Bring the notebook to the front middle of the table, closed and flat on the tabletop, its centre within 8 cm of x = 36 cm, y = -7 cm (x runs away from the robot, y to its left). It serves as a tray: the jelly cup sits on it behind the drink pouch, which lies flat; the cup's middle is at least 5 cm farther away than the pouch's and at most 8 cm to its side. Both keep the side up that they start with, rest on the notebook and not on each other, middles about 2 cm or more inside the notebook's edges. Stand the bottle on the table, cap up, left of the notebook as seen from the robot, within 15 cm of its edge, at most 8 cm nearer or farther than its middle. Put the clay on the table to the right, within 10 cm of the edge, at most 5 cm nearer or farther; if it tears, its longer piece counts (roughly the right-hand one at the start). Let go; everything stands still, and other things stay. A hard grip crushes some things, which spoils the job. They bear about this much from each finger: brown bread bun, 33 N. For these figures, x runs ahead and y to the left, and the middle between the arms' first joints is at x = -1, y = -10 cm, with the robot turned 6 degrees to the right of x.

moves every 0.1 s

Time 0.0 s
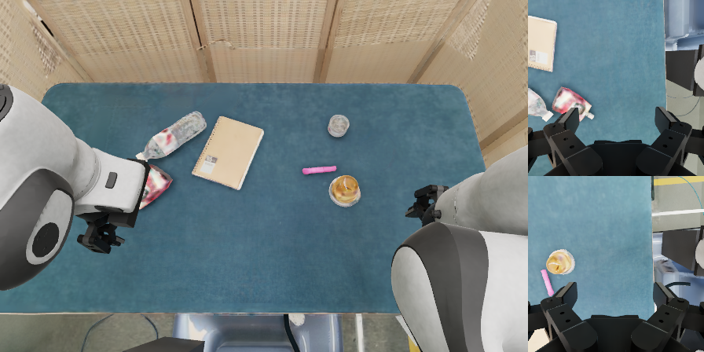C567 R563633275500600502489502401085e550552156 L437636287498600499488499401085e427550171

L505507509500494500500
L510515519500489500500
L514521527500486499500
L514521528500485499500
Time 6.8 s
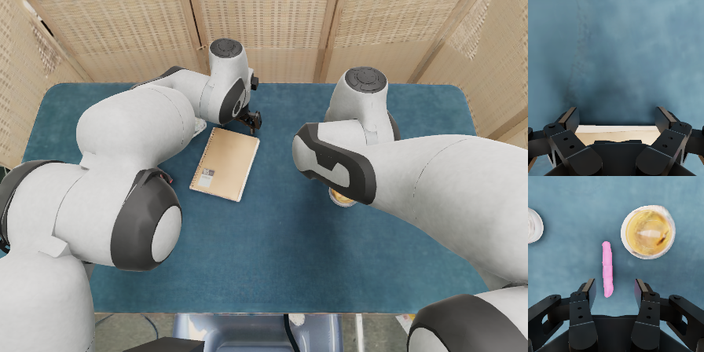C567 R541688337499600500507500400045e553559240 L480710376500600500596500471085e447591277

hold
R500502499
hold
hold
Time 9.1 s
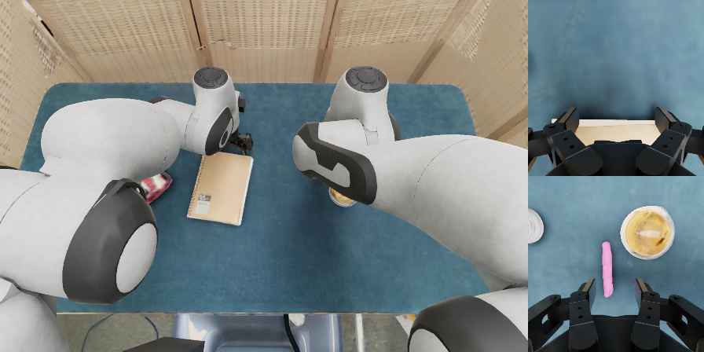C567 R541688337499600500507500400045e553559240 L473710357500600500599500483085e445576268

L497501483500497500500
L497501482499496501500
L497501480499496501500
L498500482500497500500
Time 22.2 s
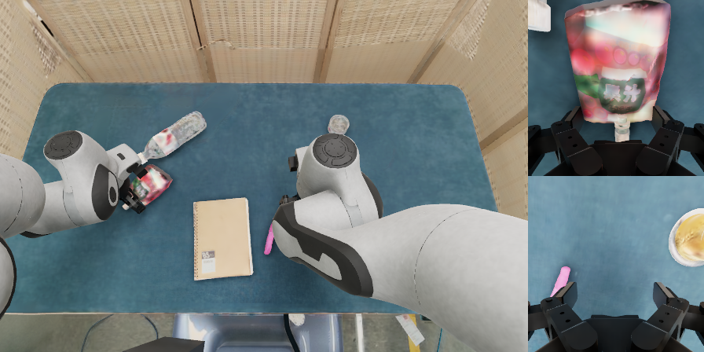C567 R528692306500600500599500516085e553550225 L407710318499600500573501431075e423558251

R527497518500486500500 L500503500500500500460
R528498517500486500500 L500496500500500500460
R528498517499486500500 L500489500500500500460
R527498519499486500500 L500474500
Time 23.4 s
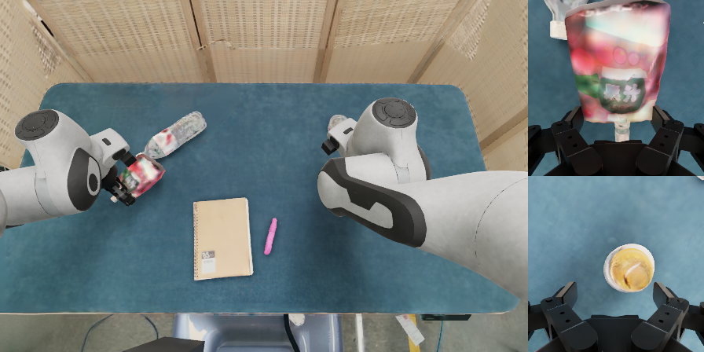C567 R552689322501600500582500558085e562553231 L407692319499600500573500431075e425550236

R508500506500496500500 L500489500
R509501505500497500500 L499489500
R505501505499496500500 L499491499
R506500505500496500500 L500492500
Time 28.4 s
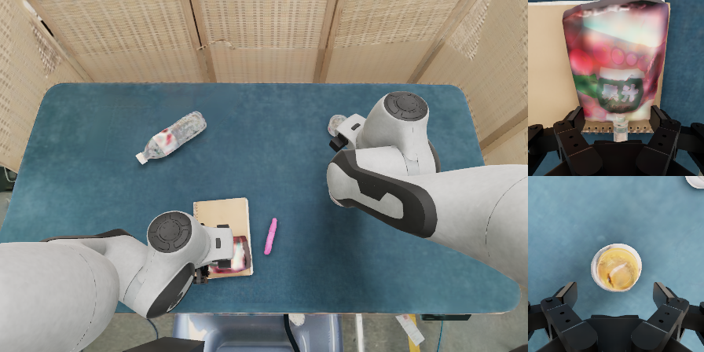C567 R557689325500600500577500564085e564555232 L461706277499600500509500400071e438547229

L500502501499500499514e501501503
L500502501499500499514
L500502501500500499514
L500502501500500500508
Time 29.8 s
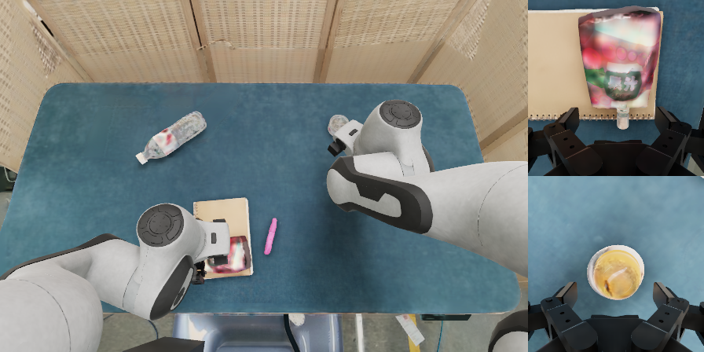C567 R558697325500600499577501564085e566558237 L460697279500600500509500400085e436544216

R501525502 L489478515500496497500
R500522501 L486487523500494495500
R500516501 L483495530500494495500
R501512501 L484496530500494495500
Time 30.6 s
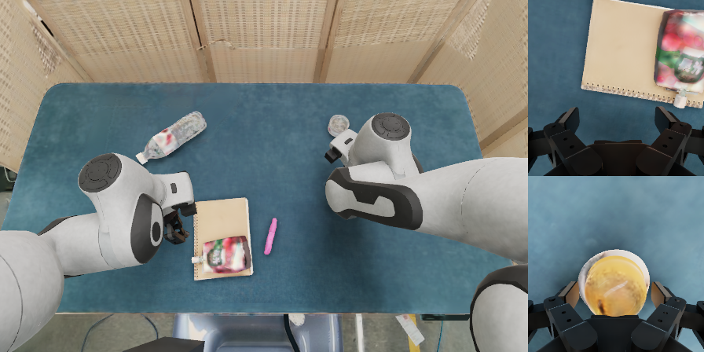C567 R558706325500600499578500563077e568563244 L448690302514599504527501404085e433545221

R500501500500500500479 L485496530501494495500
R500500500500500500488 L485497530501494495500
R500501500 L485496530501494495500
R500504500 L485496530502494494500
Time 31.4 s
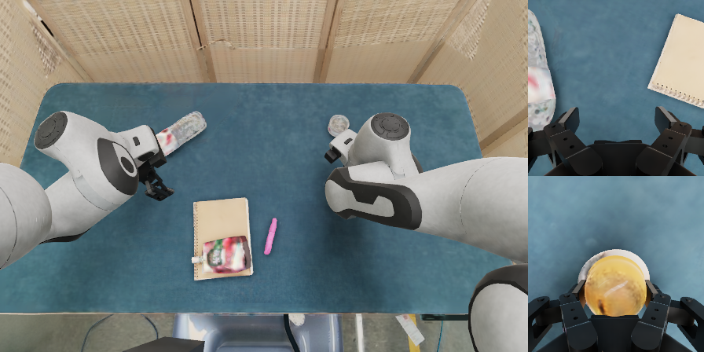C567 R558706325500600499578500563060e567563243 L435687327525596514546500411085e430549235

R500485500 L485496530502494494500
R500475500 L485496531503494495500
R500470499 L485496531503494495500
R499473498 L486497530503494495500
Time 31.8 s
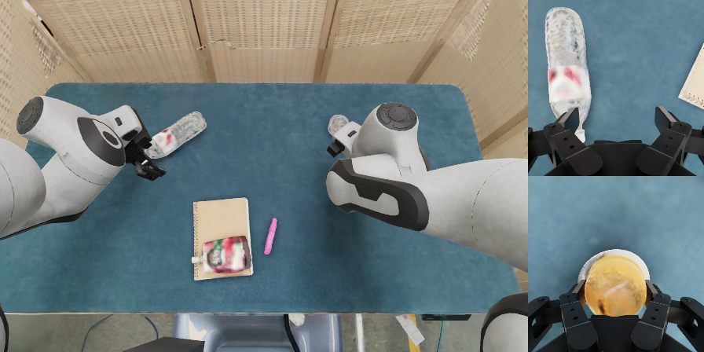C567 R558698326500600500578500563060e566559239 L428686340530593520554500416085e429552242

R499486498 L492498518501497497500
R500495498 L493498515502497497500
L493497515502496497500
L490497520502496497500
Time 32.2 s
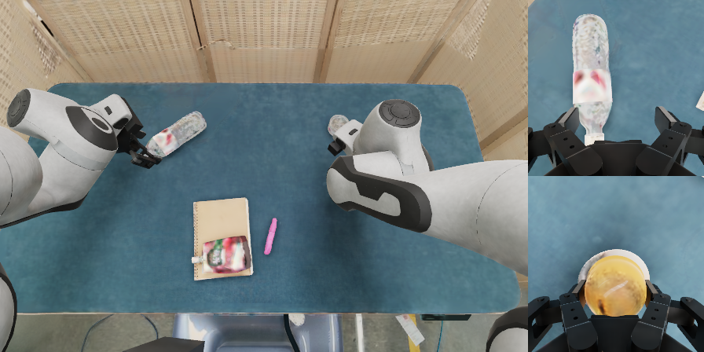C567 R558696325500600499578500563060e566558237 L424685347533591524559500419085e427554246

R500498501 L494499512
R500498501 L497498509501499498500
L497497508501498498500
L496498509
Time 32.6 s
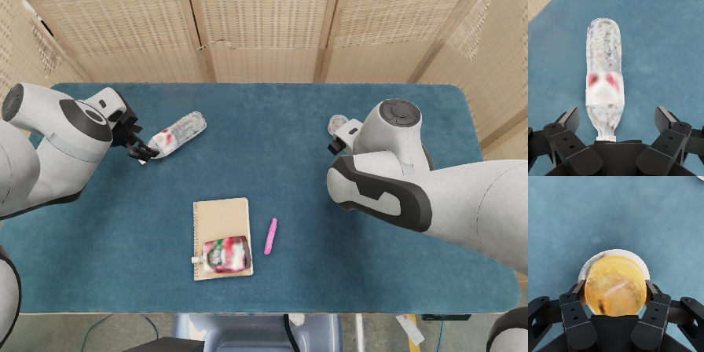C567 R558696326500600499578500563060e566558237 L422684351534590526561500421085e426556248

L497500508501499499500
L498499507
L497498507501498499500
L497498507
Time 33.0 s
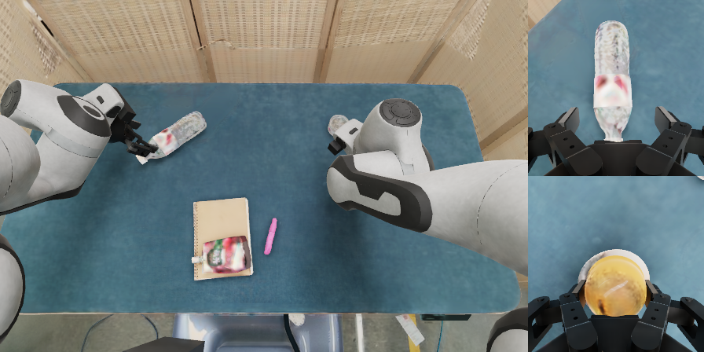C567 R558695326500600499578500563060e566558237 L421684354534590527562500422085e426557249

L498499505501499499500
L499500502
L500499501
hold
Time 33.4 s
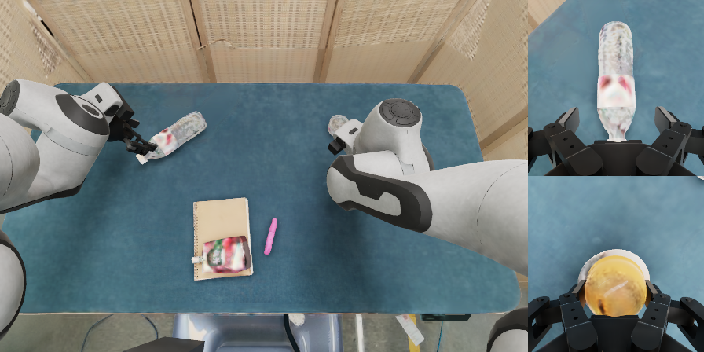C567 R558695326500600499578500563060e565558237 L420684355534590528563500422085e425557250

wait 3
R488500497
R475499494
R465499492
R465499492
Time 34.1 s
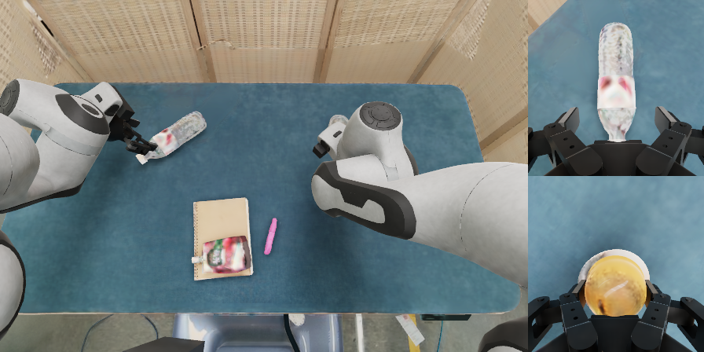C567 R549695323500600499577501563060e563557236 L420684355535589528563500422085e425557250

R468500493
R468500493
R467499493
R467499493
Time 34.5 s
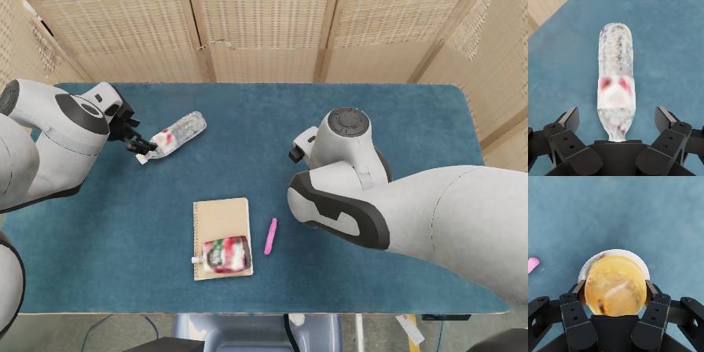C567 R533695320500600499577501563060e558556236 L420684355535589528563500422085e425557250

R468500493
R467500494
R467500494
R467500494
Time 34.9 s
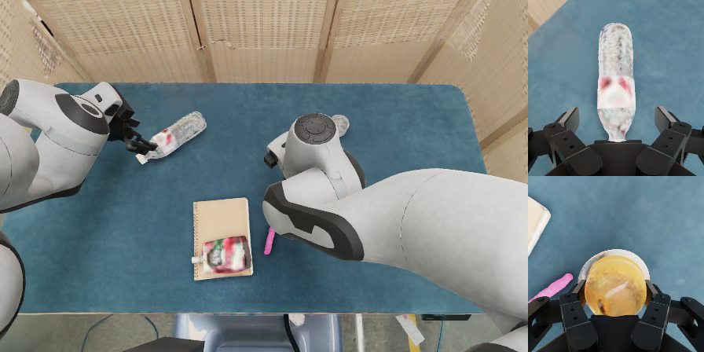C567 R519694317500600499577501563060e554556236 L420684355535589528563500422085e425557250

R468501494
R467501494
R467501494
R466500494
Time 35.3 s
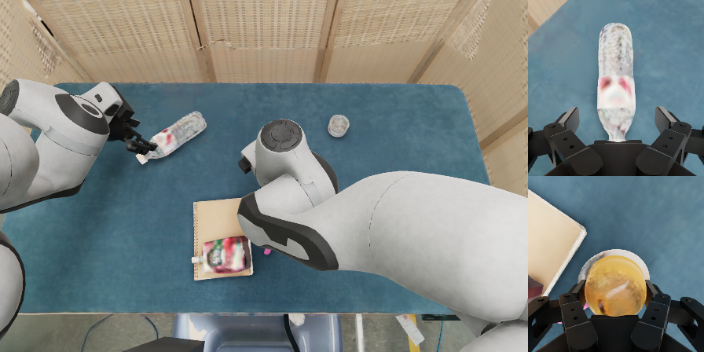C567 R505694313500600499577501563060e549557236 L420684355535589528563500422085e425557250

R467501494
R467501495
R467501495
R466500495
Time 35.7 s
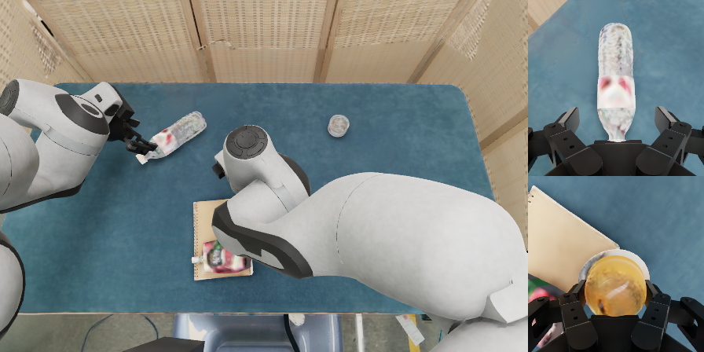C567 R491694310500600499578501563060e545558238 L420684355535589528563500422085e425557250

R466501494
R466501494
R468504495
R472505496
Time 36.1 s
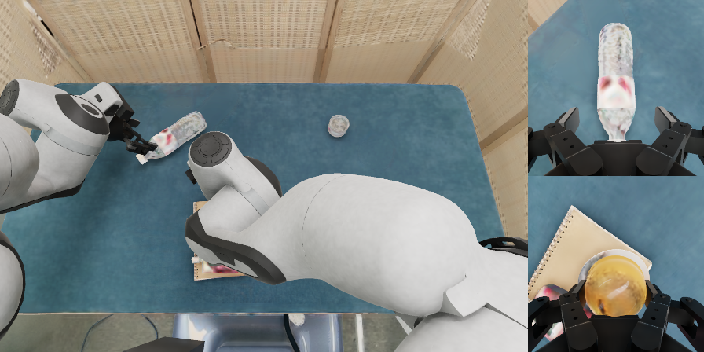C567 R477694307500600499577501563060e540560240 L420684355535589528563500422085e425557250

R481506498
R489510500
R494514501
R493516500
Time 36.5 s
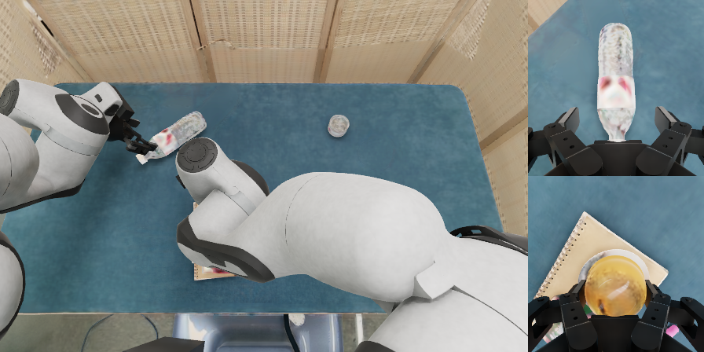C567 R472698306500600499578501563060e538563242 L420684355535589528563500422085e425557250

R494512501
R495507502
R498507502
R499509501
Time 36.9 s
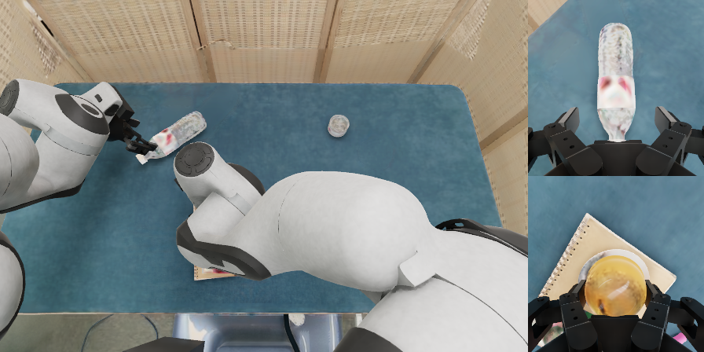C567 R471701306500600499578501563060e536565244 L420684355535589528563500422085e425557250

R500510502
R499509502
R499506502
R498503501
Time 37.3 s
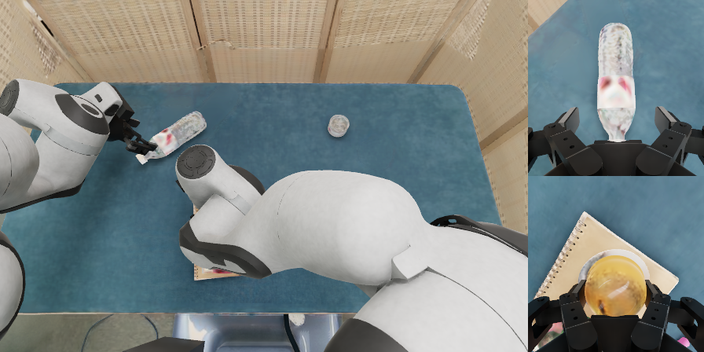C567 R471703306500600499578501563060e536566245 L420684355535589528563500422085e425557250

R498504501501500500525
R498504501501500500525
R499504501501500500521
R500503501500500500513
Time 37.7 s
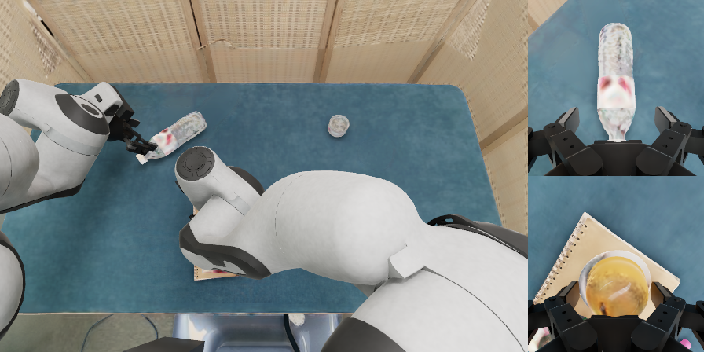C567 R471704306500600499578500563082e536566246 L420684355535589528563500422085e425557250

R500502501
hold
hold
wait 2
R500488500 L504509503
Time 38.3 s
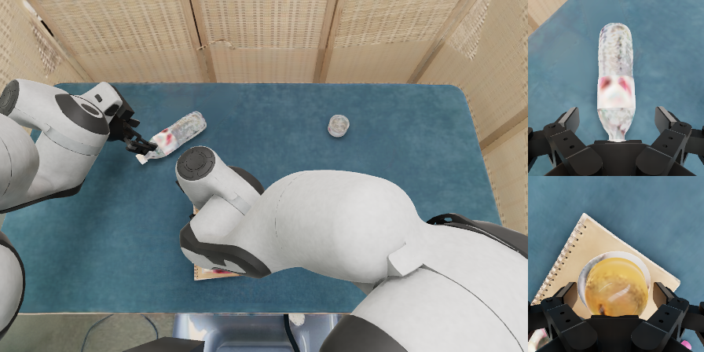C567 R470704306500600499578500563085e536566246 L420684355535589528563500422085e425557250

R500475500 L507517506
R502464499 L510526509
R503464497 L510527511
R512472493 L510525511
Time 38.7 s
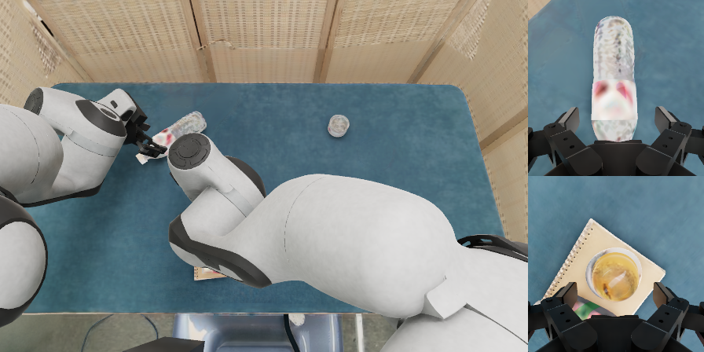C567 R471691306500600500577500563085e539560238 L425694358535589528563500422085e426562257

R520477491 L509525511
R529485487 L508523510
R531491486 L508522510
R532495485 L506515508
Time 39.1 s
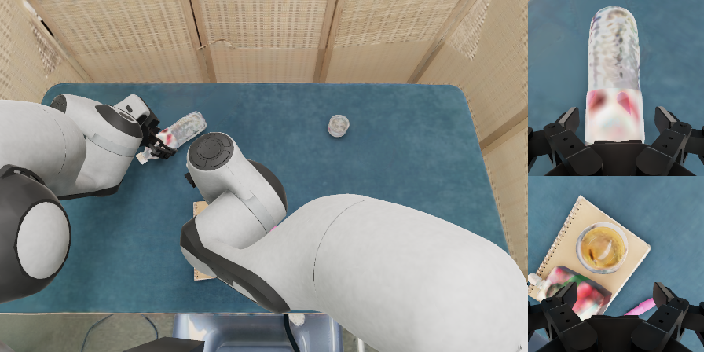C567 R481685302500600499577500563085e542554230 L428702361535590528563500422085e426568263

R532494486 L504511506
R531493486 L501505503
R530494485 L500503502
R531494486 L499502501500500499460
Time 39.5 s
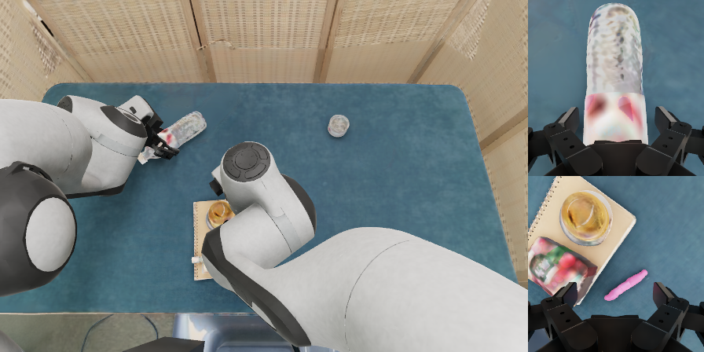C567 R494683297500600499577500563085e545549220 L429705362535589528563500422085e426570265

R532494486 L500502501500500499460
R531493486 L500502501500500500460
R531494486 L501501502500500500460
R531494487 L500501502500500500460
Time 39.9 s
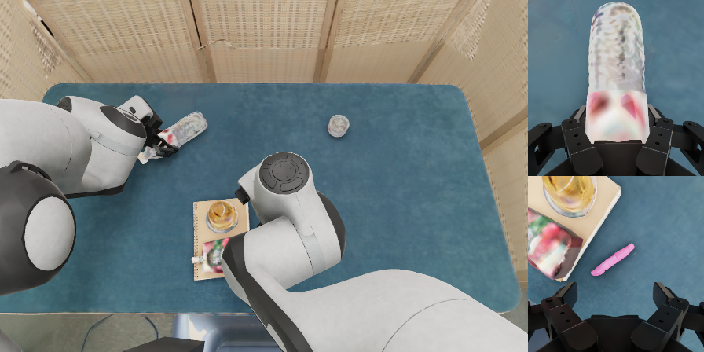C567 R507681292500600499577500563085e545545208 L429705362535589528563500422061e426570265

R532495487 L500501500500500500460
R532494486 L499493500500500500460
R532494486 L500485500500500500460
R528494488 L500475499
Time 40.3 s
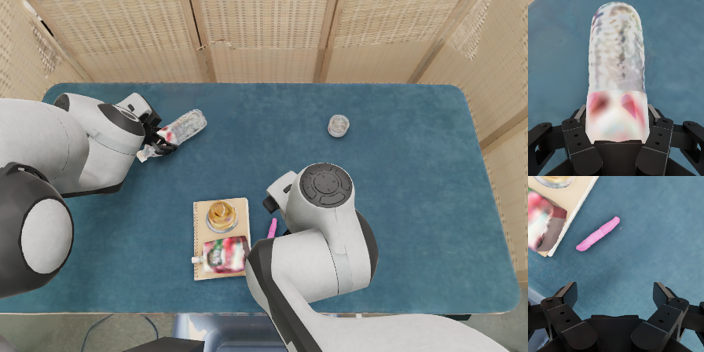C567 R522678286500600500577500563085e545544197 L429701363535589529563500422060e426569263

R522496490 L500473498
R516497492 L500477497
R511497494 L500485498
R510497494 L500489499
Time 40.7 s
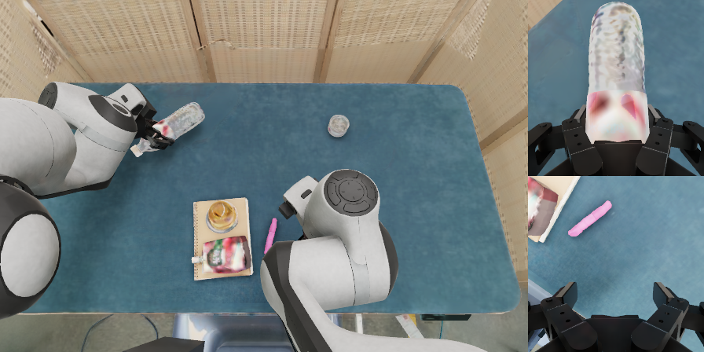C567 R528677283500600500577500563085e545544191 L429693363535589529563500422060e427564259

R509498495 L500490499
R509498495 L500490499
R507498496 L500491498
R507498496 L500492498
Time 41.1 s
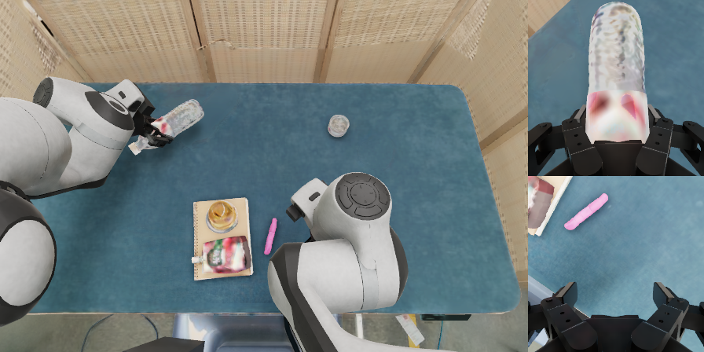C567 R531676282500600500577500563085e545544189 L429690363535589529563500422060e427563257

R507499496 L500492499
R507499496 L500491499
R505499497 L500494499
R503498498 L500497498
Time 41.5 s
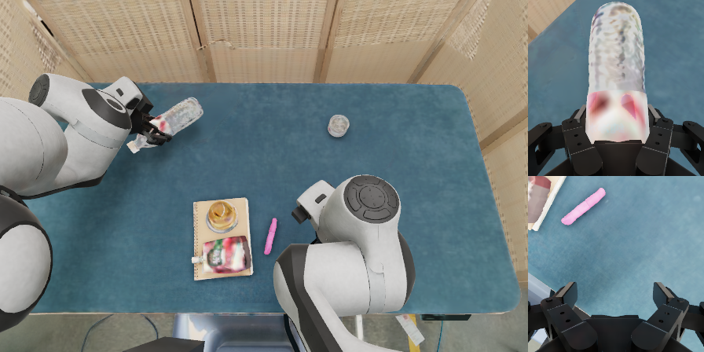C567 R534676281500600500577500563085e546544187 L429688363535589529563500422060e427562256

L501498499
L500498499
L500498499
L500498499
hold
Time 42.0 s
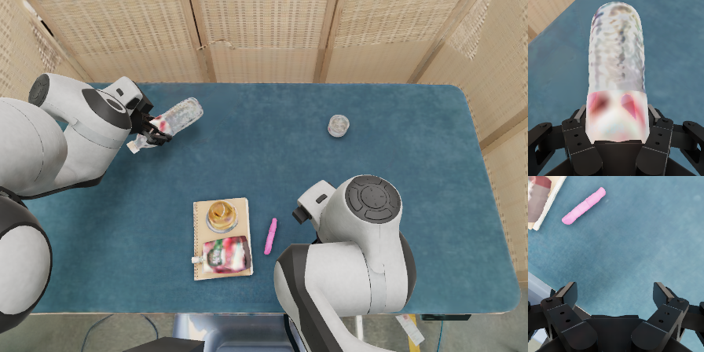C567 R534676281500600500577500563085e545544187 L429688362535589529563500422060e427561255

hold
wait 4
L500497489495500506490
L499495477491500511490
L501491469488500515490
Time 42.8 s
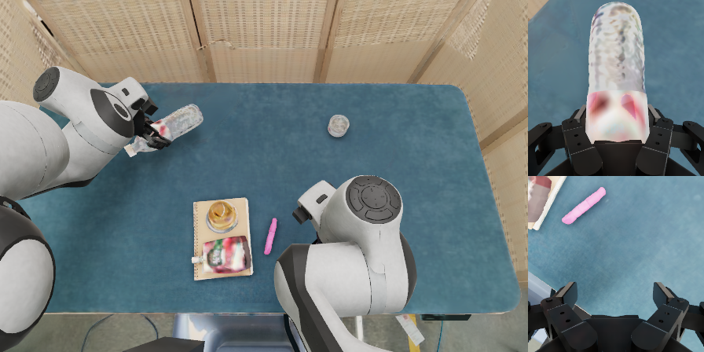C567 R534676281500600499577500563085e545544187 L429686356526594521562500422060e430559252

L500491468488500515490
L497493469487499515490
L498492470488499515490
L499491469488500515490
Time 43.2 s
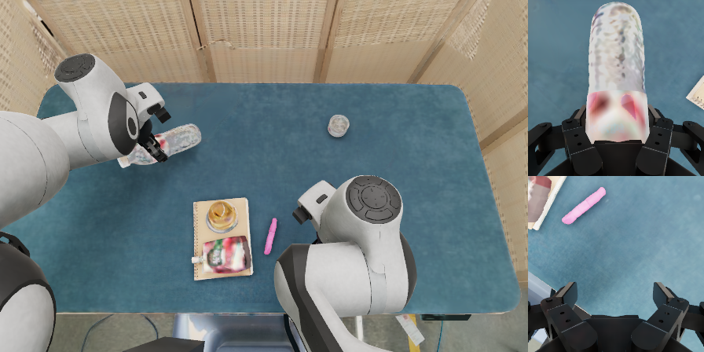C567 R534676281500600499577500563085e545544187 L429683343505600503563499422060e435554245

L499491469488500516490
L499491469488500515490
L498491470488500515490
L499491470488500515490
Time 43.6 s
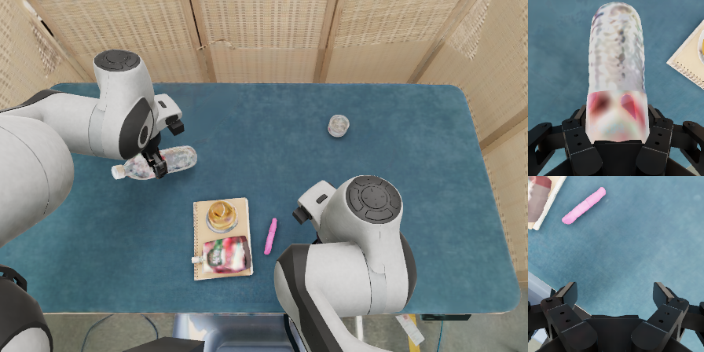C567 R534676281500600499577500563085e545544187 L428680329483597485563499422060e437552240

L499491471489500515490
L501491471489500515490
L500491471488500515490
L500490471488500515490
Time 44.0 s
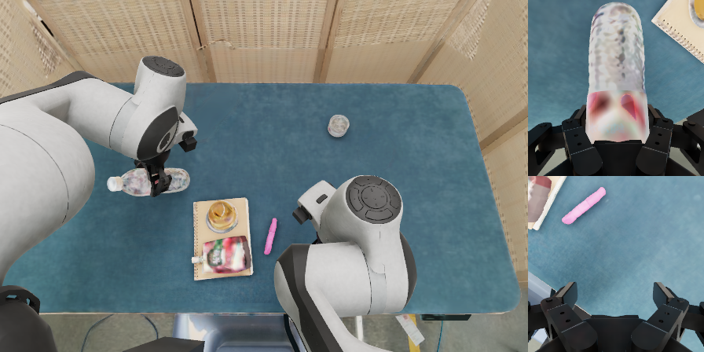C567 R534676281500600499577500563085e545544187 L428676318464589470563499422060e440551238

L501491472488500515490
L501492471488500514490
L501492472488500514490
L501491473488501514490
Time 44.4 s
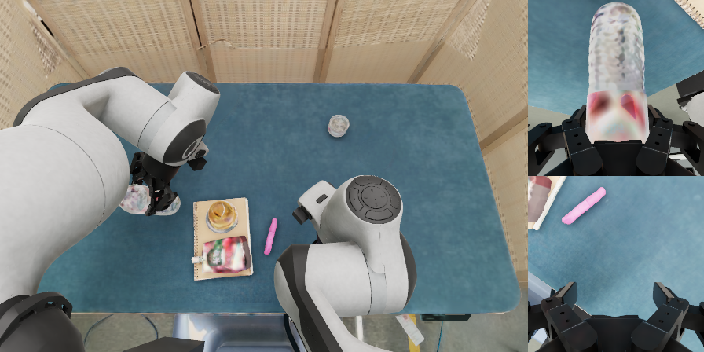C567 R534676281500600499577500563085e545544187 L428672303445570454563499422060e445553240

L502492472488501515490
L502499472488500515490
L502504475489500513490
L501506486493500507490
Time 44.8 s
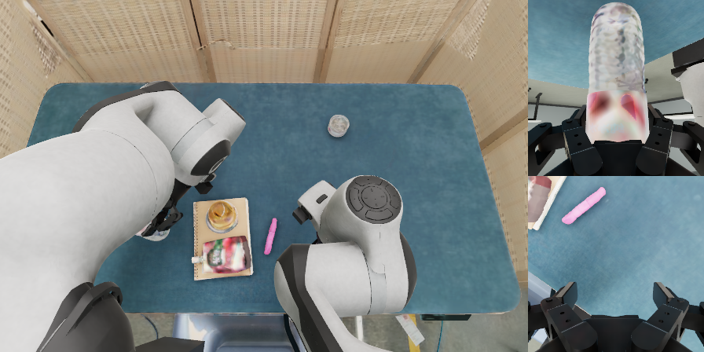C567 R534676281500600499577500563085e545544187 L428671292433550445563500422060e450556243

L502509495497500503490
L501511498
L501515497498500501490
L502515497
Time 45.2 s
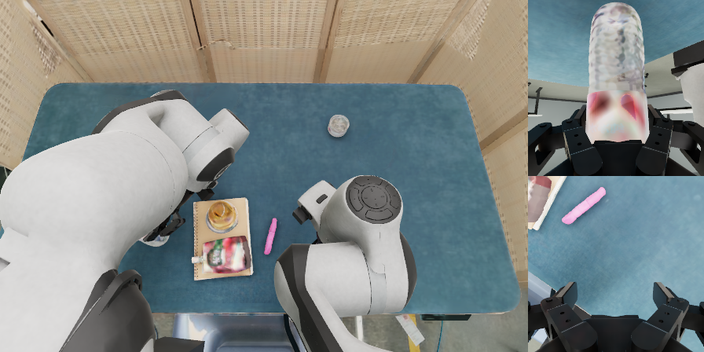C567 R534676281500600499577500563085e545544187 L428676290431546444563499422060e453559246

L502510498499500501490
L502505500
L502506500
L502508501
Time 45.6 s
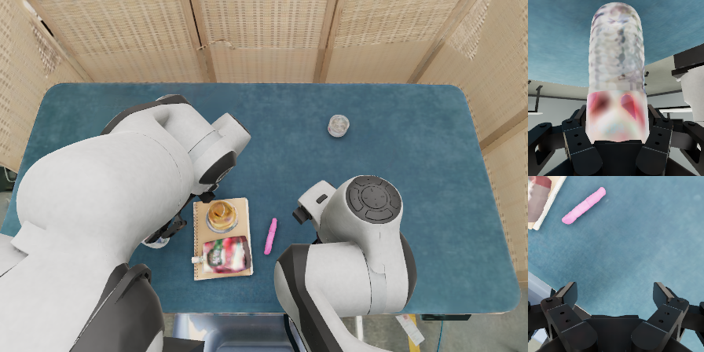C567 R534676281500600499577500563085e545544187 L428678290430545444563500422060e454560248

L502510501
L502509500
L502506501
L502503501
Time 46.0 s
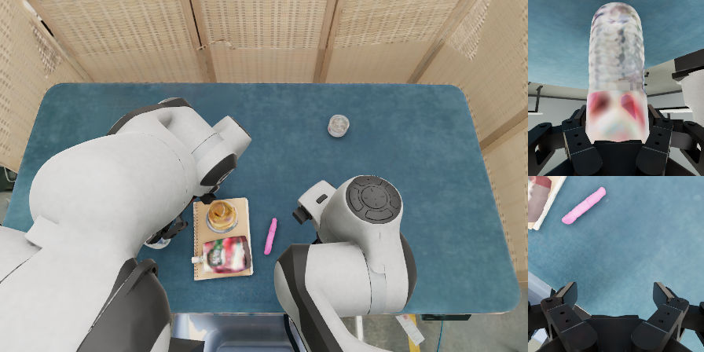C567 R534676281500600499577500563085e545544187 L428680290430544444563500422060e455561249

L501503501
L502503500
L502503500
L502502500
L502502500
L501502500
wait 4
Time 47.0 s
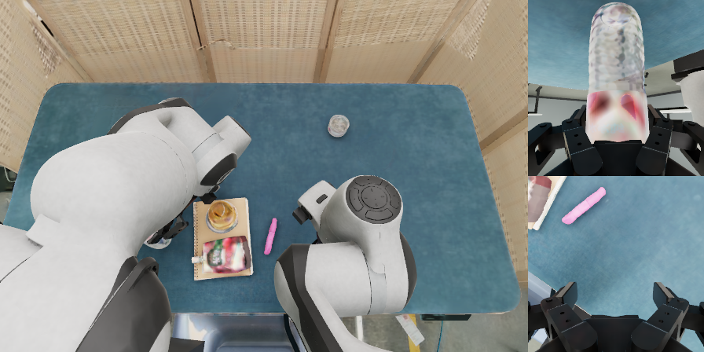C567 R534676281500600499577500563085e545544187 L428680290431545444563499422060e455561249

L501500501500500500524
L501500501500500500524
L502499502500500500524
L503497502500500500517
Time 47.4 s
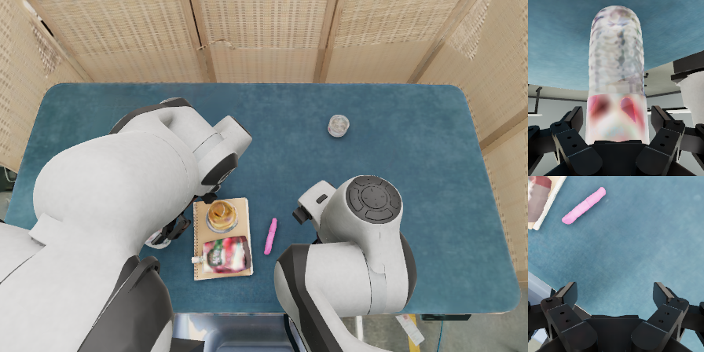C567 R534676281500600499577500563085e545544187 L429681290431545444563499422081e455562249

L512490510500499500508
L519485516
L524481520
L523482518
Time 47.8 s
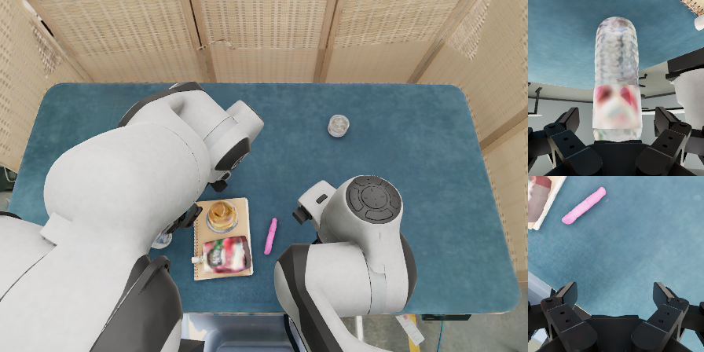C567 R534676281500600499577500563085e545544187 L437675297431546444563499423085e457563250

L519479515
L516474514
L513470511
L512469510
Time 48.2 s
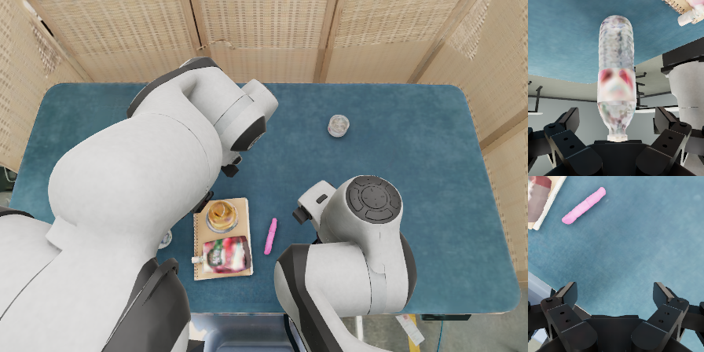C567 R534676281500600499577500563085e545544187 L443665302431545443563499423085e458564250

L509467507
L506466504
L502466501
L500467500
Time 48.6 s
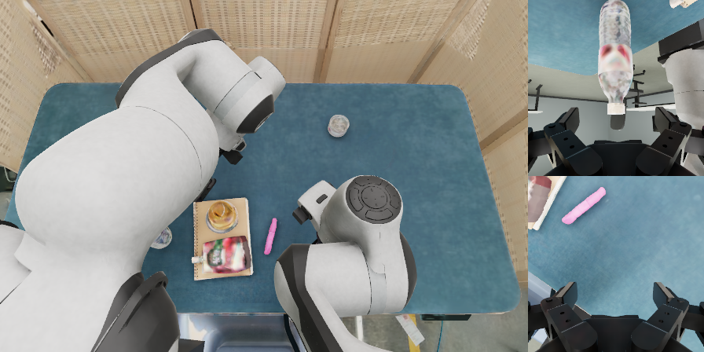C567 R534676281500600499577500563085e545544187 L446652304432546443564499423085e457561248

L499480500
L499493500
hold
hold
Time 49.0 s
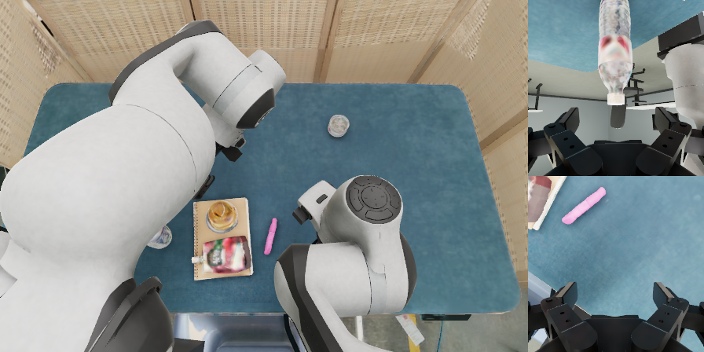C567 R534676281500600499577500563085e545544187 L446650304431545443564499423085e456560247

L499497500
L499497500
L499498499
hold
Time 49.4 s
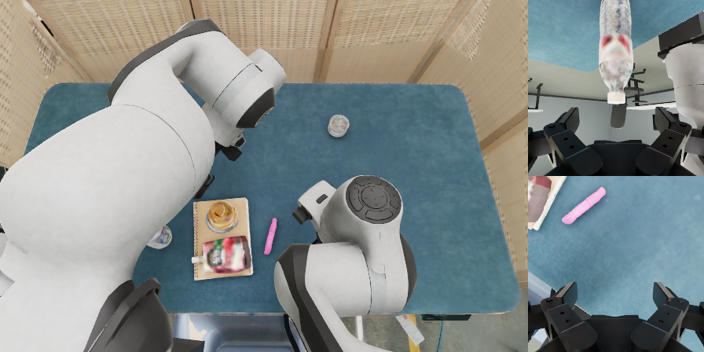C567 R534676281500600499577500563085e545544187 L445649304431545443563499423085e456560246

hold
hold
hold
hold
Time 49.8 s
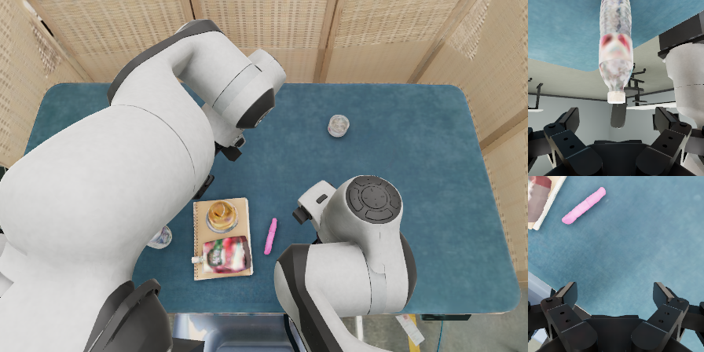C567 R534676281500600499577500563085e545544187 L445649304431545443563499423085e456560246

hold
hold
hold
hold
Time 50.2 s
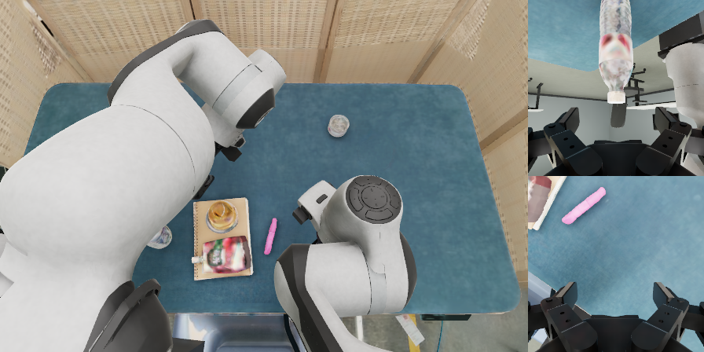C567 R534676281500600499577500563085e545544187 L445649304431545443563499423085e456560246

hold
hold
hold
hold
